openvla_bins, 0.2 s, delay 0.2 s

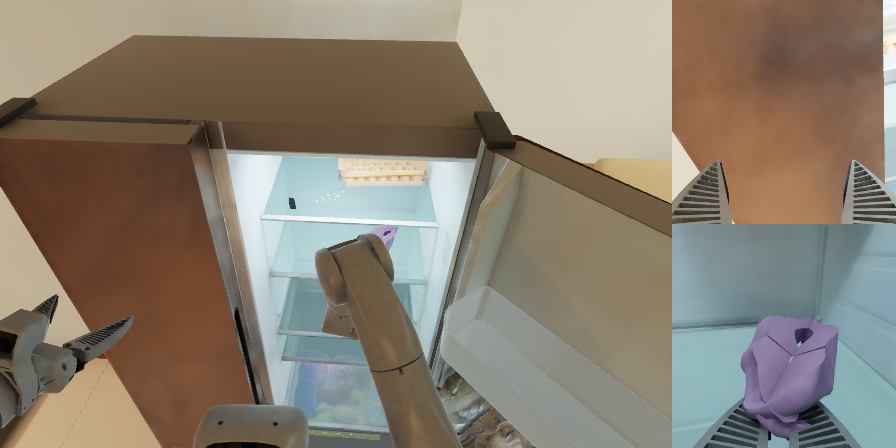R 121 83 1215, 28 -29 91, 96 18 -23, 17. L -425 153 710, 2 -31 95, 96 28 7, 119. Camera 851, 0 -78 -63

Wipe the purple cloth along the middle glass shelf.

128 128 128 128 128 128 0 128 128 128 128 128 128 253
